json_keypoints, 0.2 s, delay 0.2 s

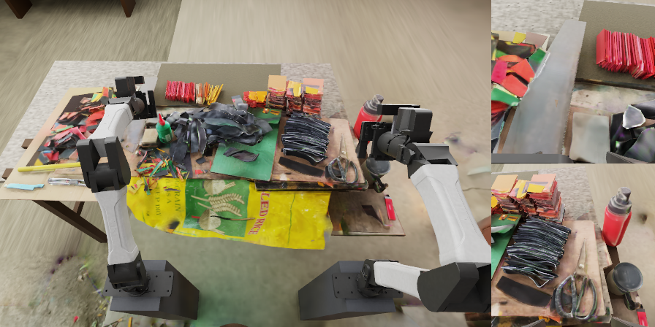R 336 -343 219, 74 0 -68, -1 -100 -1, 74. L 605 427 60, 71 11 -70, 15 -99 -1, 73. Camera -119 29 879, 53 0 -85, 0 -100 1
{"right": {"points": [247.5, -343.5, 300.4, 336.1, -296.4, 219.5, 335.5, -390.4, 218.7]}, "left": {"points": [520.2, 412.8, 143.4, 612.3, 380.5, 59.5, 598.1, 472.6, 60.2]}}

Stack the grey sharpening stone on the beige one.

{"right": {"points": [247.6, -343.5, 300.3, 336.1, -296.5, 219.3, 335.4, -390.5, 218.5]}, "left": {"points": [538.1, 400.9, 143.6, 635.4, 371.3, 64.7, 618.7, 463.4, 64.9]}}
